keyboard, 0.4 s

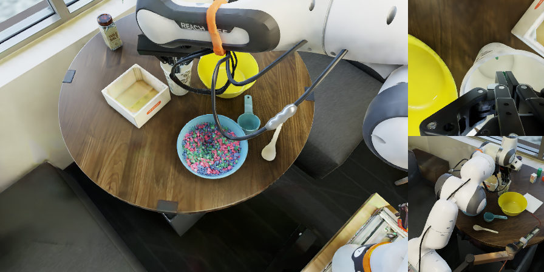R -73 582 509, 1 100 -2, -100 1 8, 6. Camera 666, 0 89 46, 100 0 0

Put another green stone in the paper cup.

> z15
